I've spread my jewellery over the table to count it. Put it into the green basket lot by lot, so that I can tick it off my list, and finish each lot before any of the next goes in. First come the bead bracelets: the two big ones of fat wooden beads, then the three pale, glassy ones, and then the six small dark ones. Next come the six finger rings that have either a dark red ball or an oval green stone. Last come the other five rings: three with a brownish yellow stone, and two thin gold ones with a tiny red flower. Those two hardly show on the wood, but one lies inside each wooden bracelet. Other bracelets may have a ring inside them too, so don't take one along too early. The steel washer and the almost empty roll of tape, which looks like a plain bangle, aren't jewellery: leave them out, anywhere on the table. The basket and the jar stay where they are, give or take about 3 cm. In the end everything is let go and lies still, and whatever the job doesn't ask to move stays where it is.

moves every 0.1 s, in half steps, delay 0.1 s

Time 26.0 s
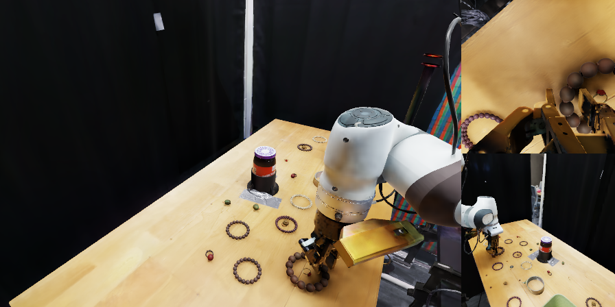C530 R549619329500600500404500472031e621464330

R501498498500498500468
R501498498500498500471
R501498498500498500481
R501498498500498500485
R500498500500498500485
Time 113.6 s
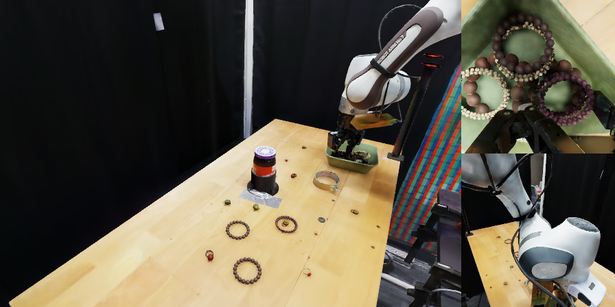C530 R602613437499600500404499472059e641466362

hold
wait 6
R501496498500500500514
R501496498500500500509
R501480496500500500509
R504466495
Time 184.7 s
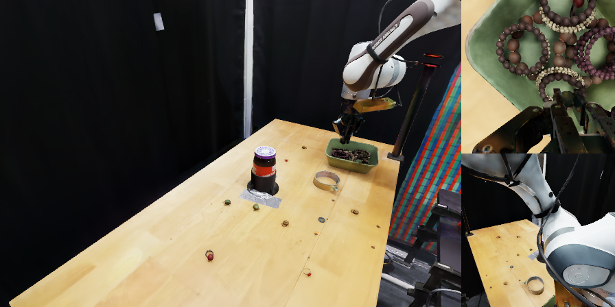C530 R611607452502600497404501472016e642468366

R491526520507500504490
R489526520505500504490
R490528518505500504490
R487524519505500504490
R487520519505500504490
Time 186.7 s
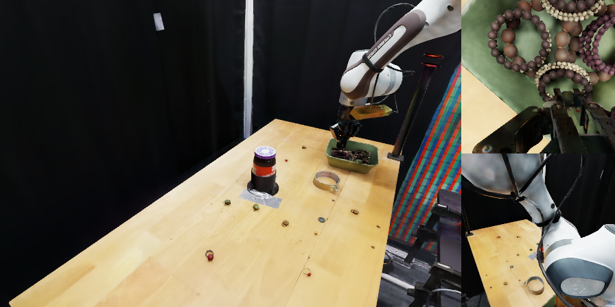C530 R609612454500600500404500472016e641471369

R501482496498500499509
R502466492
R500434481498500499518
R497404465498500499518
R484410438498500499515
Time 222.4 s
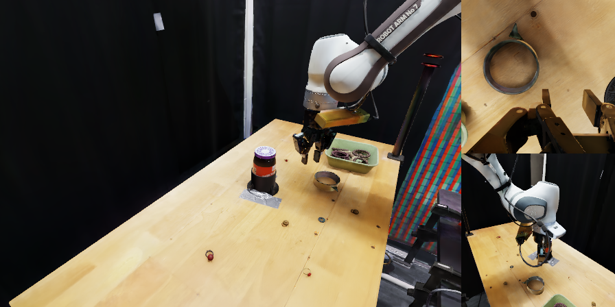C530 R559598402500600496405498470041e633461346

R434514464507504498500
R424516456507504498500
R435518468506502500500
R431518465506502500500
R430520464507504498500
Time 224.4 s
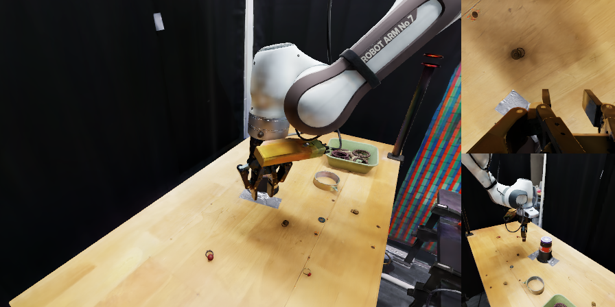C530 R516600362498600498405498470041e615472337

R432522457504504495500
R423522452505504497500
R435522462505504497500
R432524457506504496500
R431526454506504496500
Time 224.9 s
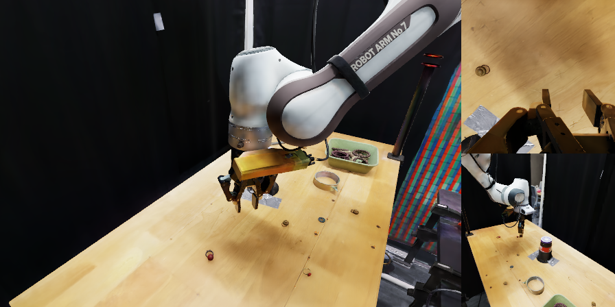C530 R506600353498600497405497470041e610477334

R422528449506504496500
R435528460506504496500
R433538459506502496500
R431546459506504496500
R430550458505504497500
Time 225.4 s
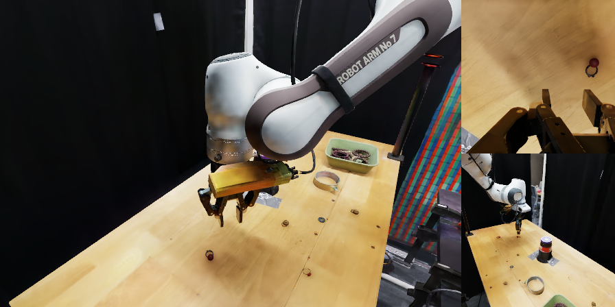C530 R495602343499600497405498470041e603485331

R436562464505504497500
R448566472507504498500
R459566483507504498500
R471554493507504498500
R477548499507502498500
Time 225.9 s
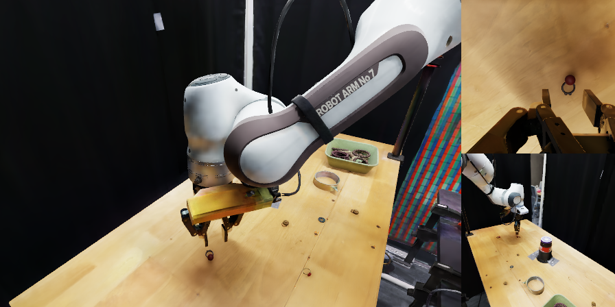C530 R489610337499600497405498470041e598493329

R482542503507502498500
R486540504507502498500
R489540503507502498500
R489534501507504498500
R489534501507504498500
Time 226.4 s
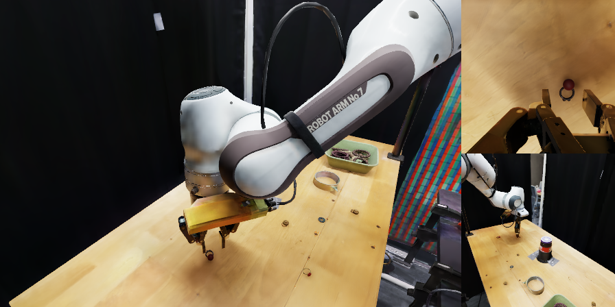C530 R488614337499600497405498470041e597497329

R489536501507502498500
R489538501507502498500
R491536501507502498500
R491530501506502500500
R491524503506502500500
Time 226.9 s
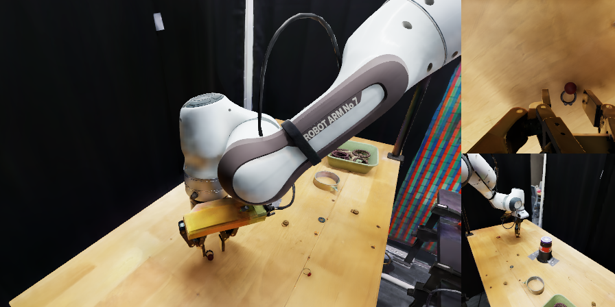C530 R488616337500600497405499470041e596499329

R489520503506502500500
R489520503506502500500
R491520503506502500500
R493520502506502500500
R494516500
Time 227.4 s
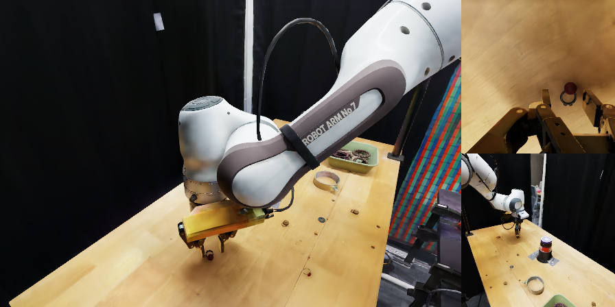C530 R488618338500600498404500470041e595501329

R494508500
R495500503
R499496504
R501496504
R501496503
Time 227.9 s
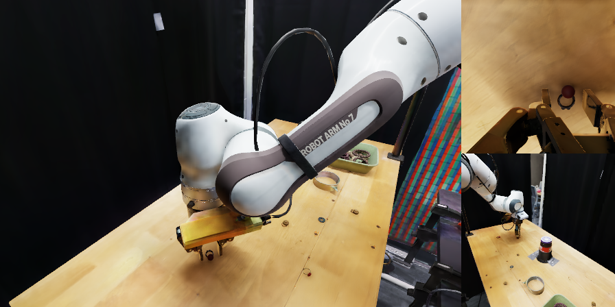C530 R487619338500600500404500471041e595503328

R504498501
R503498499
R503498499
R503498499
R503498499
R503498499
R503498499498500499460
R503498499498500499460
R503498499498500499463
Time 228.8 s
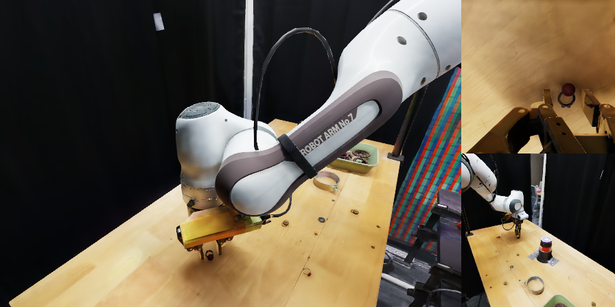C530 R486619338500600500404500471027e595503328

R503498499498500499473
R503498499498500499482
R503498499498500499482
R503498499498500499482
R503498499
R503498499
R503500497
R505500497
R504484499
R504468499
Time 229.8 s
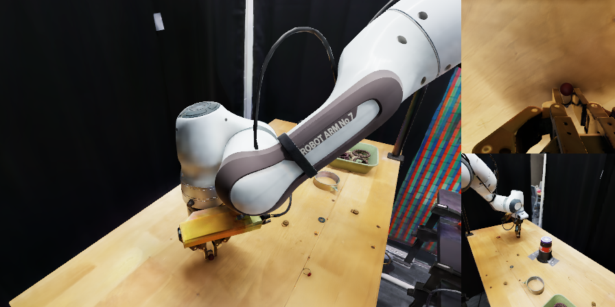C530 R486618338500600500404499471018e595501329

R516440507
R532418517
R559428532
R580444545
R595466552
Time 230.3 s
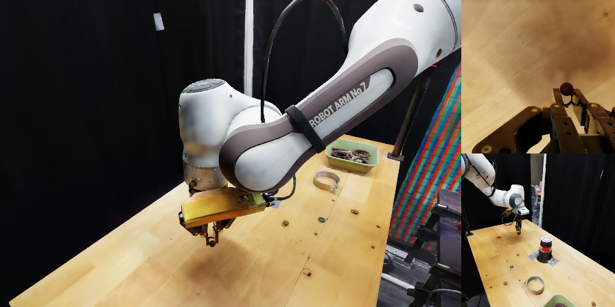C530 R490608342499600500404499472018e599493330

R578482538
R574490537
R574494539
R578494544
R563492538
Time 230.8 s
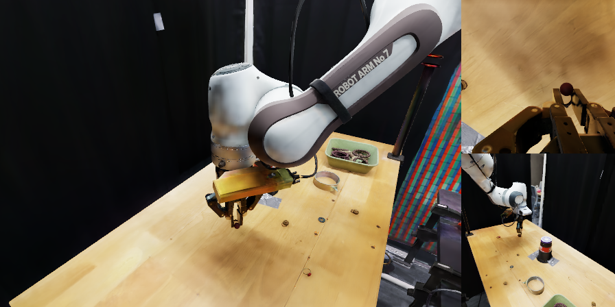C530 R504606350502600499404502472018e606482333

R565490540
R566488543
R572488549
R558488540
R562488543
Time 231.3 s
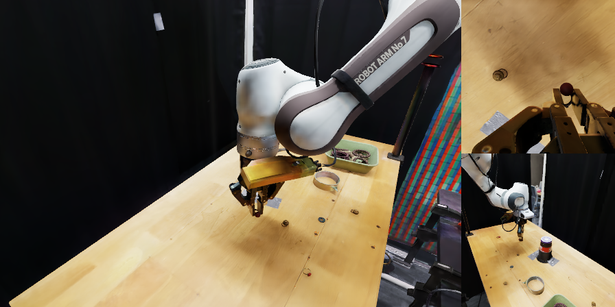C530 R517605359502600499404502472018e612474336

R563488546503498505490
R570488550503498505490
R556488541503498505490
R557486544501498504490
R559486545500496506490
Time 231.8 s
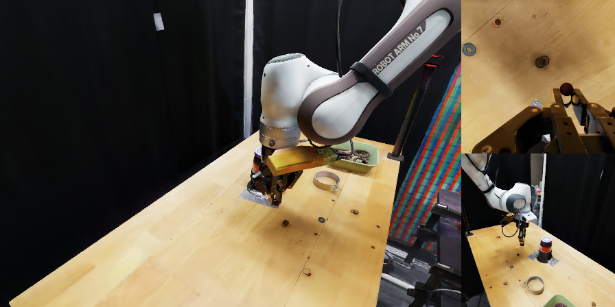C530 R530604367503600499404502472018e619468338

R567486553500496506490
R553488545502498507490
R554488547503498505490
R557486546503498505490
R563486552503496505490
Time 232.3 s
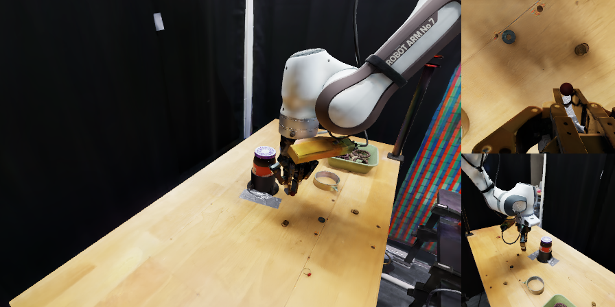C530 R542603375502600499404502472018e625464339

R549486543503496505490
R552486548503498505490
R553486549502498507490
R562486556502498507490
R550488548503496505490
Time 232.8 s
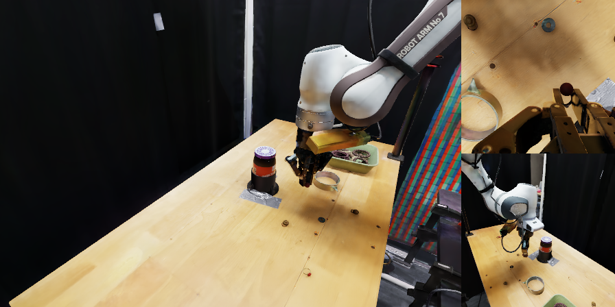C530 R555602384502600499404502472018e631460340

R551486550503496505490
R553484551503496505490
R559484557503498505490
R547486549503498505490
R548486552503498505490
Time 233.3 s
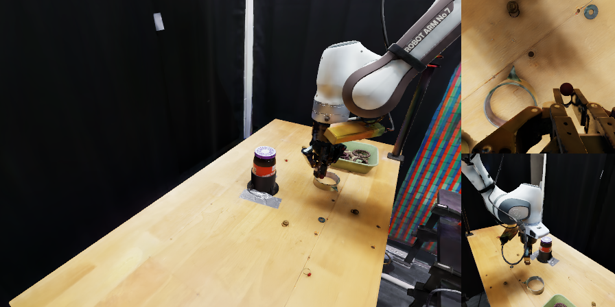C530 R567601392503600498404502473018e637457341

R552486553504496506490
R559486559504496506490
R546486551504496506490
R548484552504498506490
R552484555504498506490
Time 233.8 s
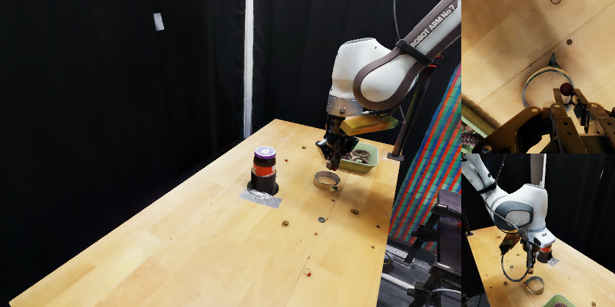C530 R579600400502600498404502472018e642455342

R560484562504498506490
R548486553503496505490
R549486556503496505490
R550486559504496506490
R559486564505496504490
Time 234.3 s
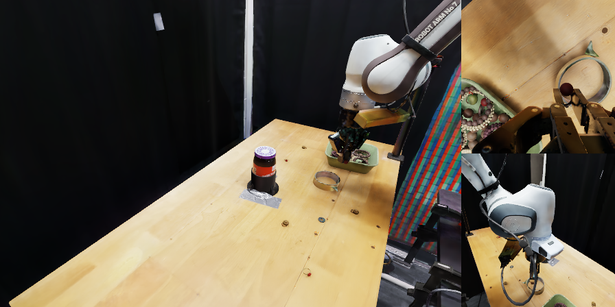C530 R592598409501600498404501472018e646454343

R547486555505498504490
R551486557505498504490
R552484559505498504490
R562484567505496504490
R548486558503496503490
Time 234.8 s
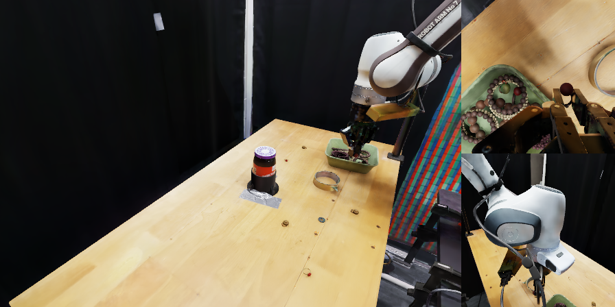C530 R604597418501600498404501472018e650453345

R553494557
R555504558
R557510558
R545528548
R529542539
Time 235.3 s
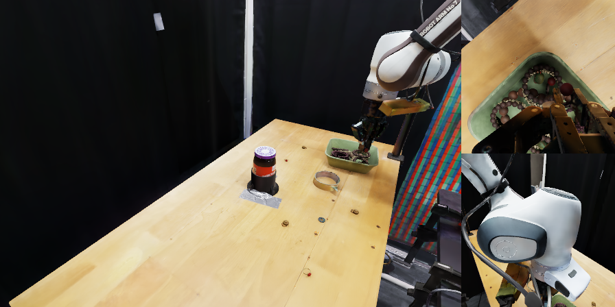C530 R615598424500600497404500472018e651454347

R515552532506498502490
R503542528506496502490
R498538527506496502490
R495532528506496502490
R493528527506498502490
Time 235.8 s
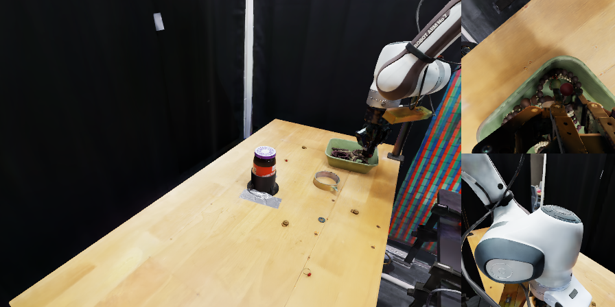C530 R618605424500600497404499472018e650456351

R492528525506498502490
R492522525506498502490
R490520524506496502490
R490520524506496502490
R490522524506496502490
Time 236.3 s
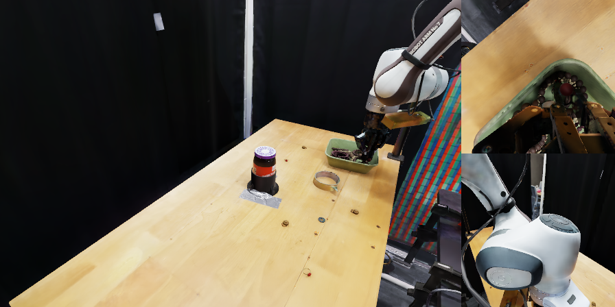C530 R619608424500600497404500472018e648457353

R490520524506498502490
R492516525
R492512525
R490508524506496502490
R489504526506496502490
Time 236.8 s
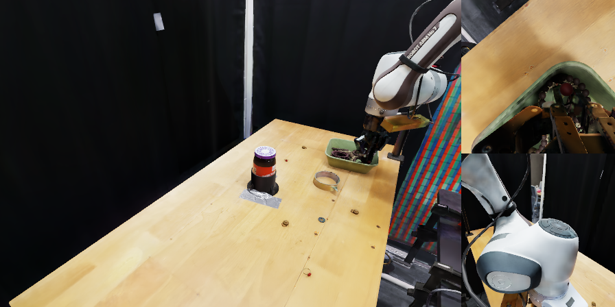C530 R619610424501600497404500473018e647458354

R489504526506496502490
R491504522
R494504519
R496504513
R498502508
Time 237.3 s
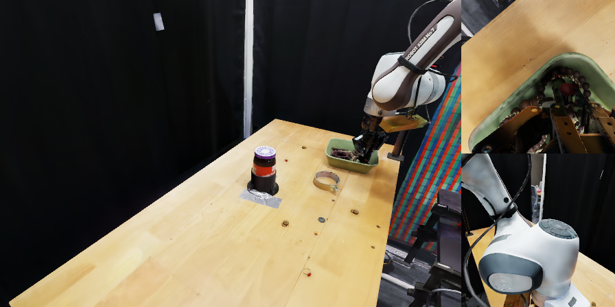C530 R618611427500600500404500471018e647459355

hold
hold
hold
hold
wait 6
R501496498498500499514
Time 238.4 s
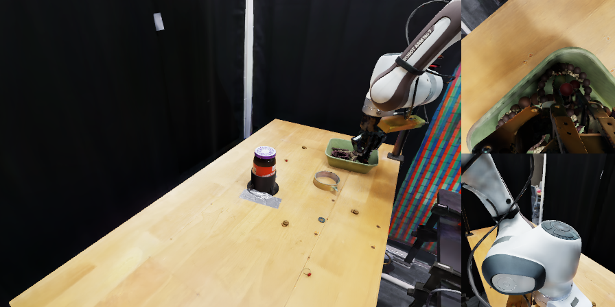C530 R617611427500600500404500471018e646459355

R501496498498500499509
R501482496498500499509
R502466494
R497436482498500499516
R493410468498502499516
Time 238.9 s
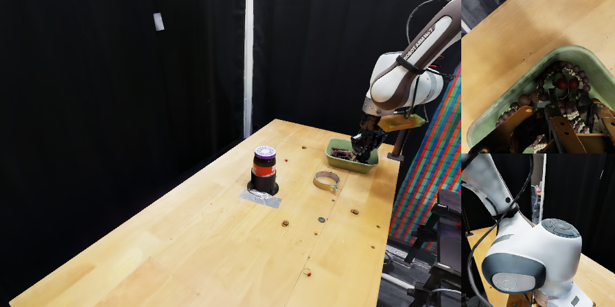C530 R616607428499600500405500469034e648457352

R478416444498504499512
R462434424
R450456408
R462476422
R460490424
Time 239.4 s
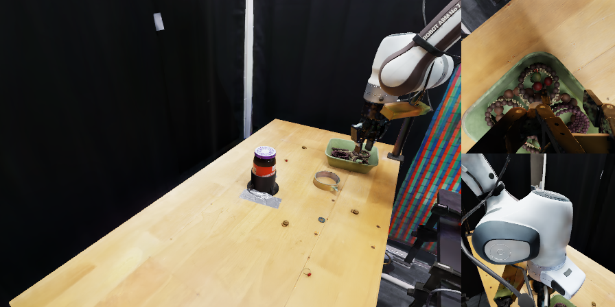C530 R609598419499600501405499469042e652453345

R457498425
R446502419
R457500433
R452500434
R450500433
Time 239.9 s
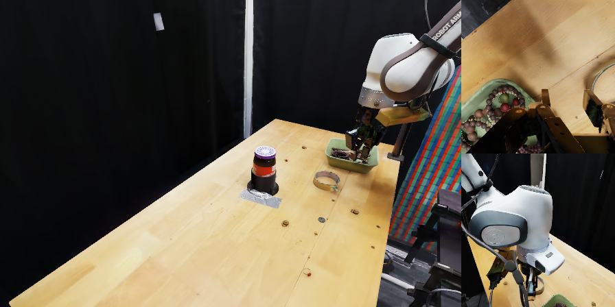C530 R600598407500600499405499469042e651452340

R444502427
R455500439
R452502436
R450502435
R441502428
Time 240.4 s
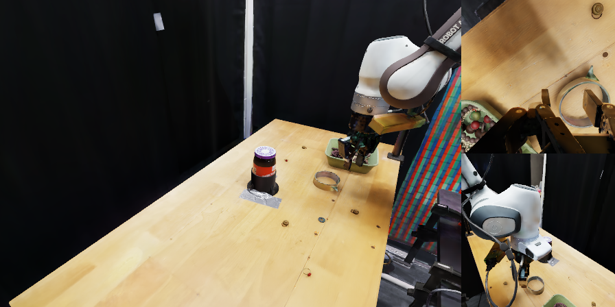C530 R591599397500600498405500469042e649452338

R452502442
R450504440
R448506439
R441508430
R451508444
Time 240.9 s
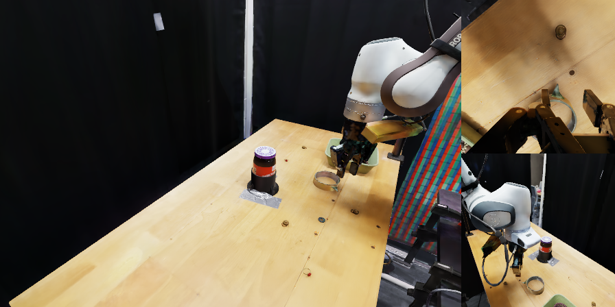C530 R581599385500600499405500469042e647452336

R447510443
R443512442
R434514437
R443514448
R438514446
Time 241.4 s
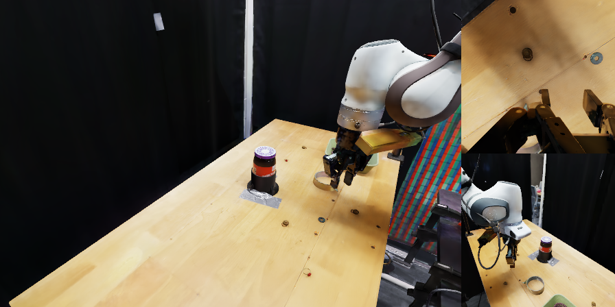C530 R572599373500600499405500469042e645452334

R436516445
R428516437
R440516447
R438518444
R436518443
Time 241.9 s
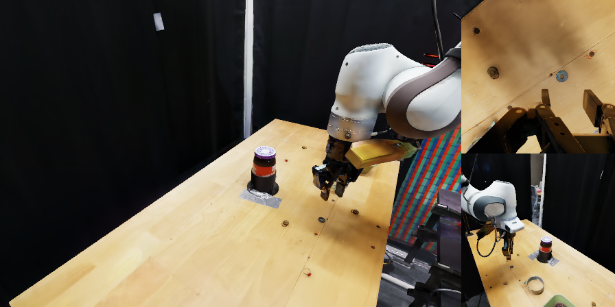C530 R562600363499600499405499469042e640454333

R429518435
R440516447
R439516442
R440518440
R433518434
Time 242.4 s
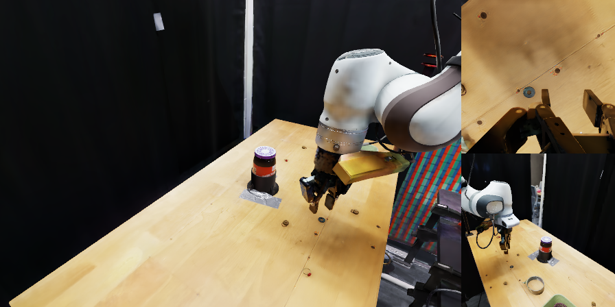C530 R551601353498600500405498469042e635456332

R445516444
R443516442499504496500
R442516439500504494500
R436518431500504494500
R449516443500504494500
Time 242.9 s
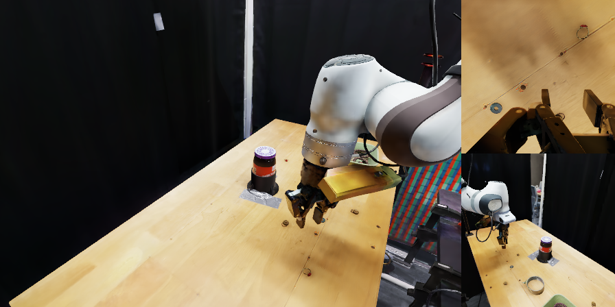C530 R541602342497600500405497469042e629459330

R446518440500504494500
R444518440500504494500
R436518431500504494500
R447518443500504494500
R446520440500506494500
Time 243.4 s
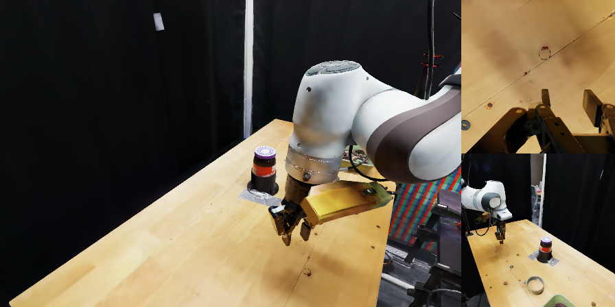C530 R531603331497600499405497469042e623463328

R443520437500506494500
R436520431502504492500
R448520441502504492500
R445520438502504494500
R443522437502504494500
